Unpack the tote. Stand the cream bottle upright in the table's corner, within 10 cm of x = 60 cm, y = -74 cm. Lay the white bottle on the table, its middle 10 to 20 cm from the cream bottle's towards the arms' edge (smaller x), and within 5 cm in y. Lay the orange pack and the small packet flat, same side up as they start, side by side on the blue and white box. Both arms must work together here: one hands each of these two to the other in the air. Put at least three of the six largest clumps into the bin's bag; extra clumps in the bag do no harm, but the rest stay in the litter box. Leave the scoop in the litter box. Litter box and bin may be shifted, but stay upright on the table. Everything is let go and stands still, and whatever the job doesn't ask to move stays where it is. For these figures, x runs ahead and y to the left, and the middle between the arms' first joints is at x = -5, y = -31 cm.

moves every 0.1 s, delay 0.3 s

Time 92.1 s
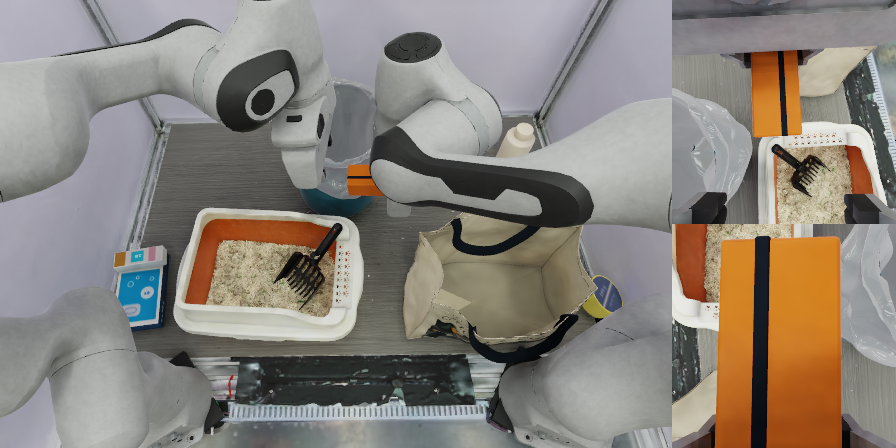C560 R521658364501600502509498600045e597572276 L493641363517598495487497401065e399572283

R491497495497501504500 L509503513503498501500
R492497494497500503500 L508503513503498501500
R492498494497500503500 L508502512503498501500
R494498495498500503500 L507503511503498501500
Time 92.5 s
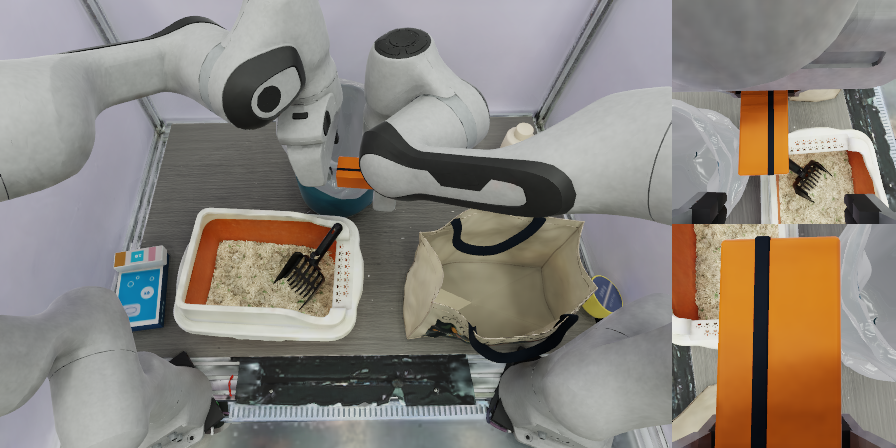C560 R519657365500600503511497599045e595572278 L495640363518598495486498401065e400572283

R496499496 L504502508
R499499498 L501501505
L499500503
L498499501
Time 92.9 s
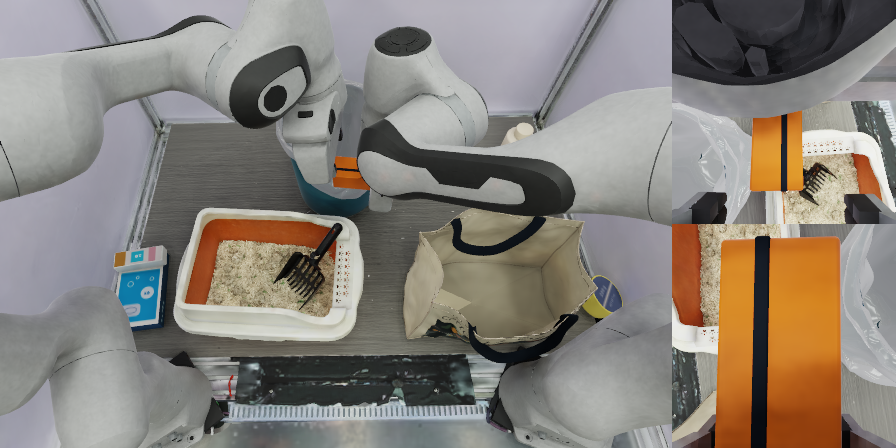C560 R517657364497600501513499599045e595572278 L497641366518598497487499401065e402572284

L498498499
L498499499
L498499498
L498499498
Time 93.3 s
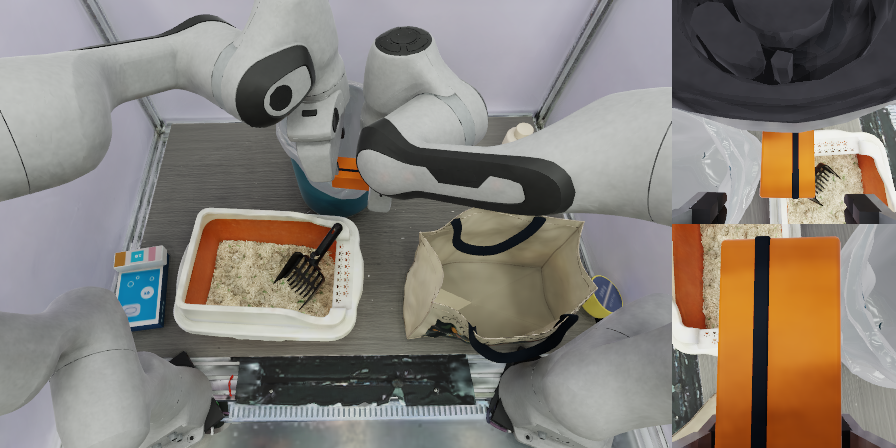C560 R516657364497600500513500599045e595572278 L497641367517598498487500401065e404572285

L498499498
L498499498
L498499498
L498500498
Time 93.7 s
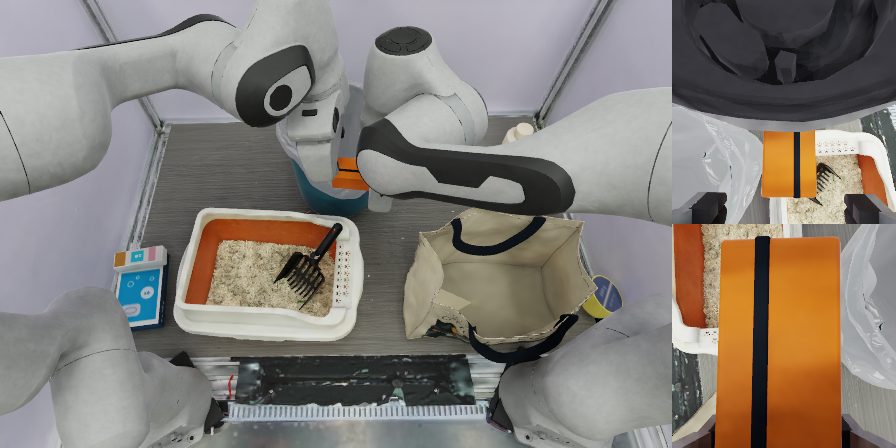C560 R516657364497600500512500599045e595572278 L497641367517599498488500401065e404572285

L499500498
L499501498
L499502498
L499502498
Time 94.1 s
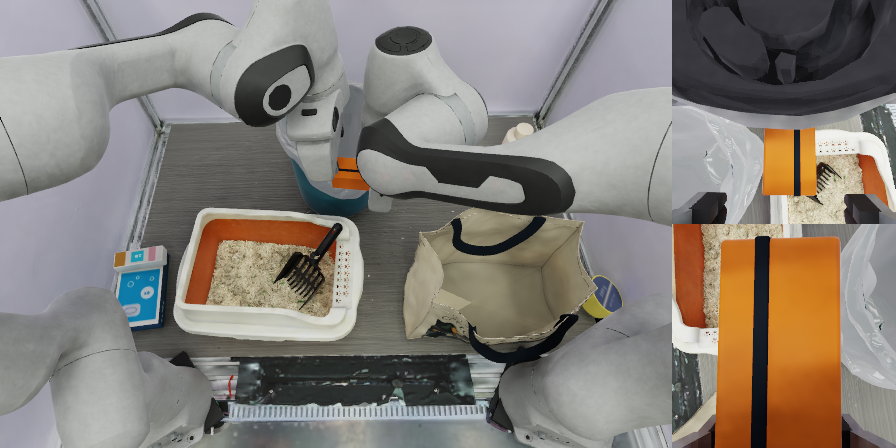C560 R516657364497600500512500599045e595572278 L497640367517599499488501401065e404572284

L499501498
hold
hold
hold
hold
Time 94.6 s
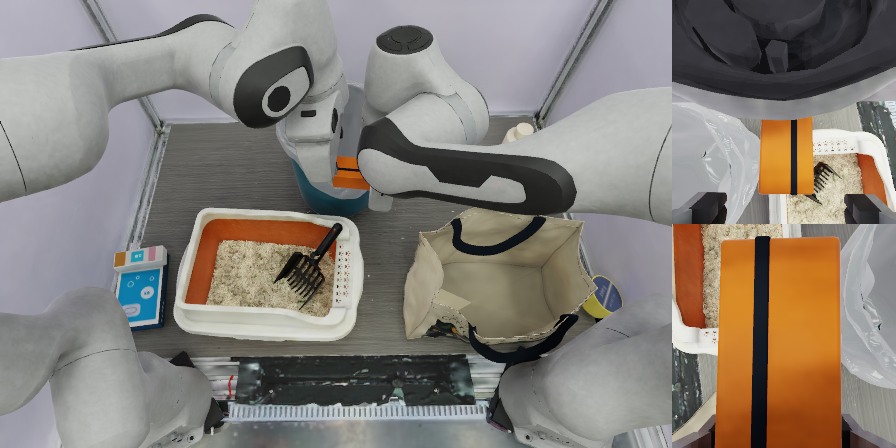C560 R517657364497600501512500599045e595572278 L497641367517599498488500401065e403572284

hold
L501510501500500497500
L502520501501499495500
L504529501501500494500
L506534501501500493500
L508532501501501494500
L511529501501501495500
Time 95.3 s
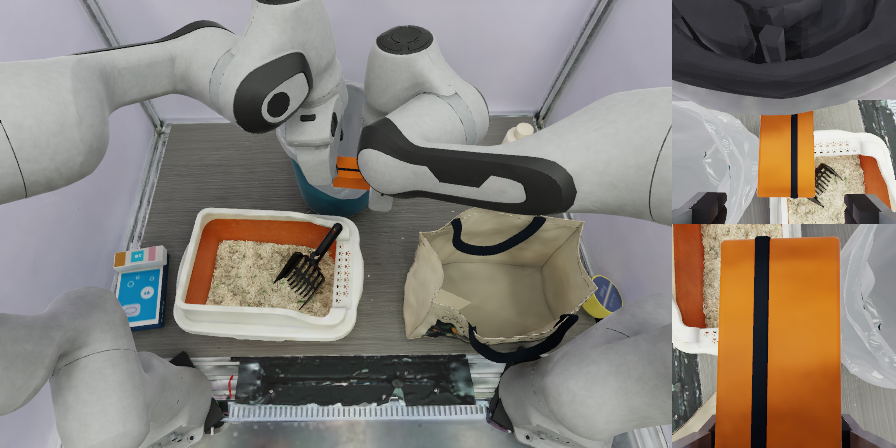C560 R517657364497600501512500599045e595572278 L497643367518598500489502401065e403572284

L511525503501502496500
L512522504501502496500
L509515505500502497500
L507509505500502497500
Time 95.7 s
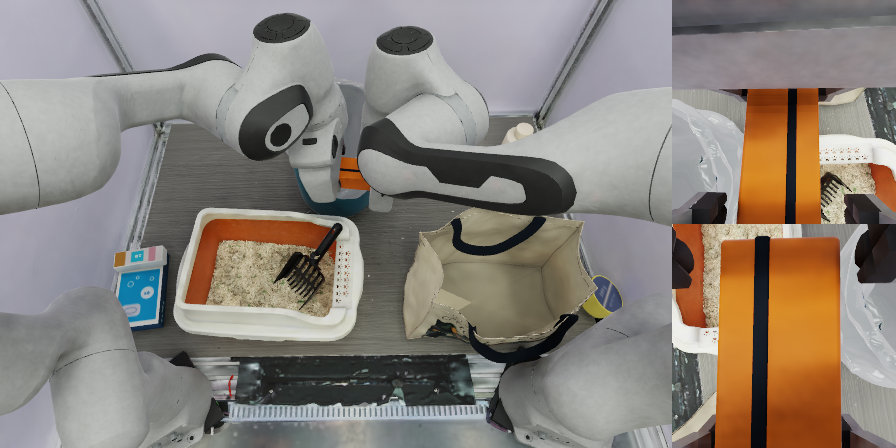C560 R517657364497600500512500599045e595572278 L498652366521598502490505401065e403572284

L505505506499502497495
L505503506499502497495
L504503505499502497494
L504503505499502498494
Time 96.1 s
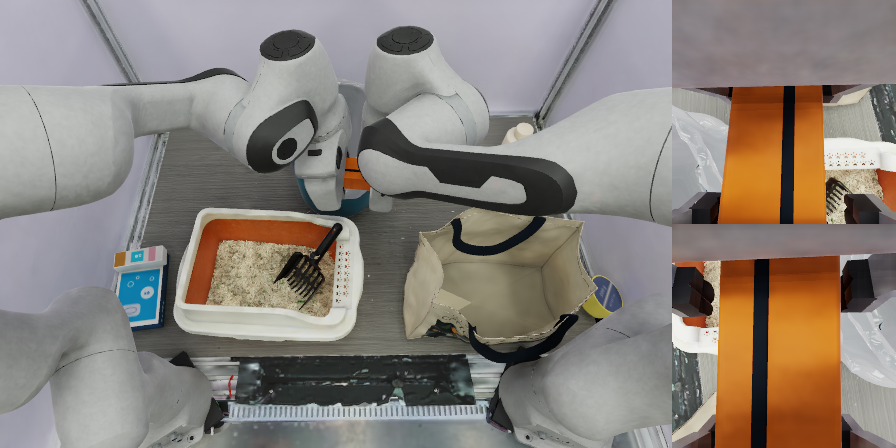C560 R517657364497600501512500599045e595572278 L499656365522597504490506401064e405572285

L503503505499502498494
L503502504500501499494
L503501503500501500495
L502500502500501500494
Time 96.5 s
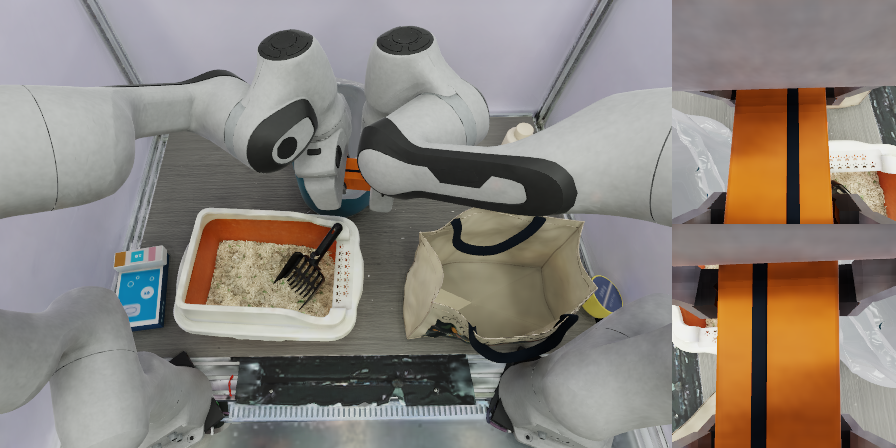C560 R517657364497600500512500599045e595572278 L500656366524597503489506401048e405572286

L502499502500500500494
L502499501500500500495
R498500500 L501499501500500500495
R498500500 L501499501500500500507
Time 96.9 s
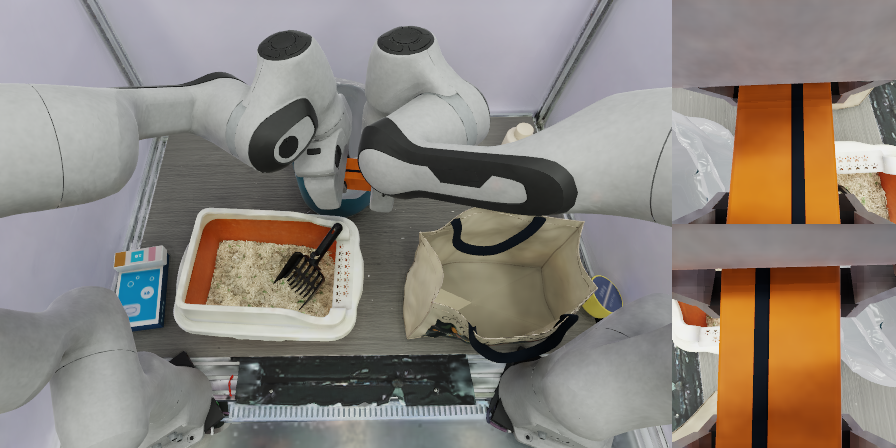C560 R517657364497600500512500599045e596572278 L500657366525597502488505401044e406572286

R498500500
R498500500
R498500500
R498500500
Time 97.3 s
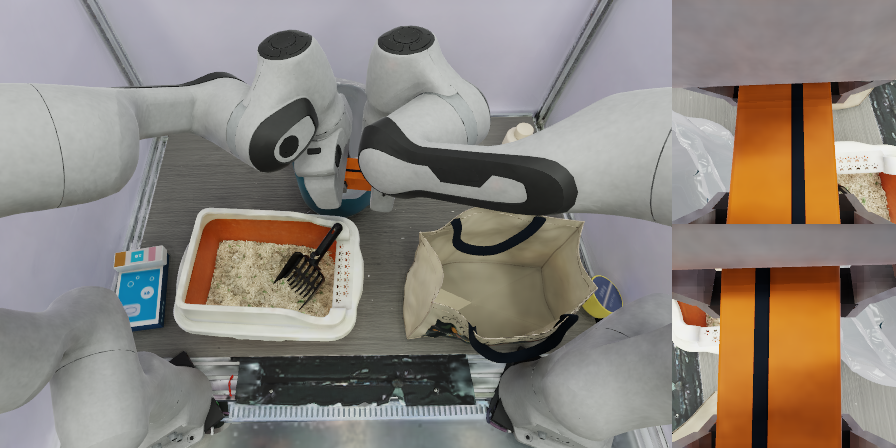C560 R517657364497600500512500599045e596572278 L500657367525597502488505401044e406572286

R498500500
R498500500
R498500500
R498500500
R498500500
R498500499
R498500499
R498500499
R498500499500499500533
R498500499500499500533
R499500500500500499523
R503501503 L498501498
R505501505 L496501497
